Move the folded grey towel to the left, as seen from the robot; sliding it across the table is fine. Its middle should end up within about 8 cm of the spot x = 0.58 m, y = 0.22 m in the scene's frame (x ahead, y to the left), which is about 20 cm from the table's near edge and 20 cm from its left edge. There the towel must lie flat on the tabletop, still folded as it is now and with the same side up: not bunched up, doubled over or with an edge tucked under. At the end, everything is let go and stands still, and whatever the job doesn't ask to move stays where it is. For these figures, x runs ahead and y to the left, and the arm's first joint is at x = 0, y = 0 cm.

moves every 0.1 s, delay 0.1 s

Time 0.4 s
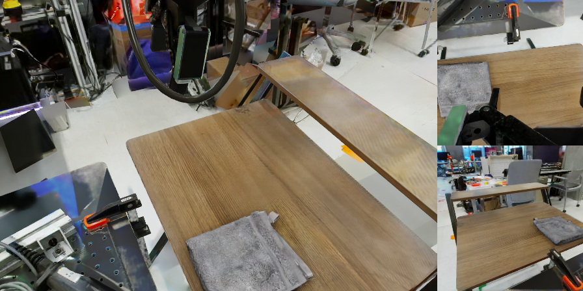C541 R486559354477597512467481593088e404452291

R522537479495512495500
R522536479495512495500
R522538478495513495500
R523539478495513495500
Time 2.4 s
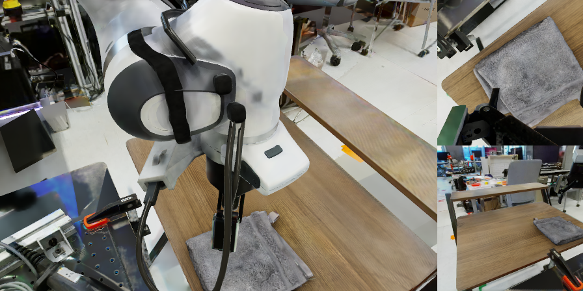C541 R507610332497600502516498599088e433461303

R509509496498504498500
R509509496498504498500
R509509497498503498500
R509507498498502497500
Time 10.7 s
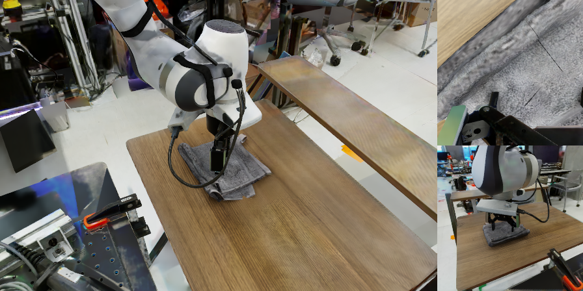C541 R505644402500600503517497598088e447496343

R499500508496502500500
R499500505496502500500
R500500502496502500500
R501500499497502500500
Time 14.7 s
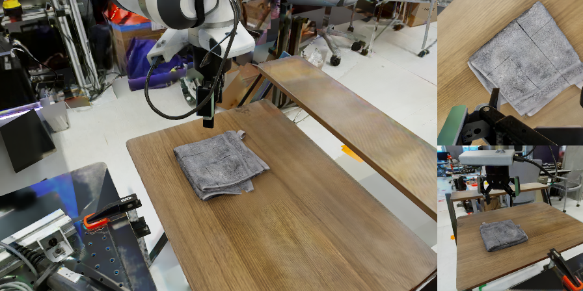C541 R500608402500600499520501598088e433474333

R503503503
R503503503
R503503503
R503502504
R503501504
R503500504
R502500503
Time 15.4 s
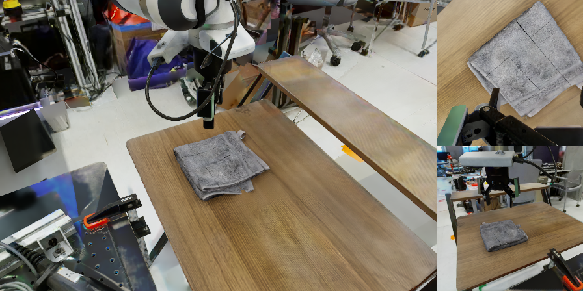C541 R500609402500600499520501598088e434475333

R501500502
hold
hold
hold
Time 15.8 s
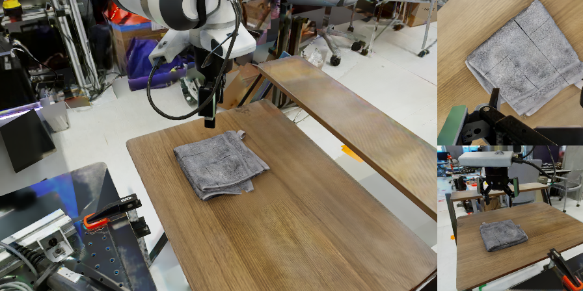C541 R501609403500600499520501598088e434475334

hold
hold
hold
hold
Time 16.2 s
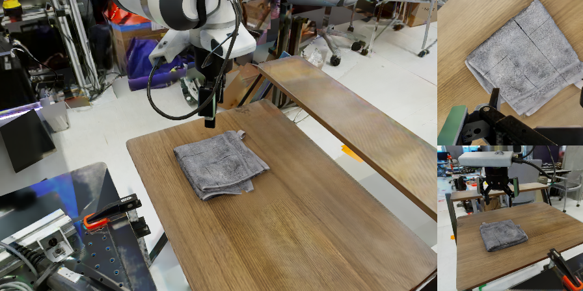C541 R501609403500600500520500598088e434475334

hold
hold
hold
hold
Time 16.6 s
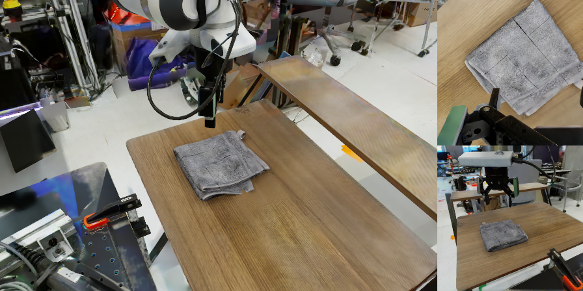C541 R501609403500600500520500598088e434475334

hold
hold
hold
hold
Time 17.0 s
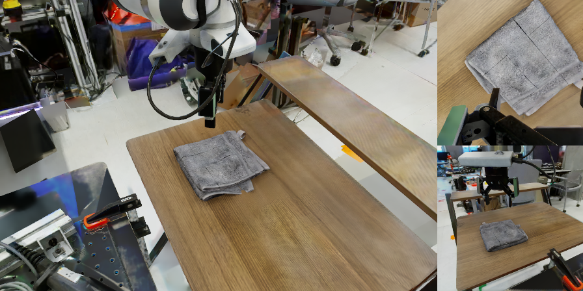C541 R501609403500600500520500598088e434475334

done
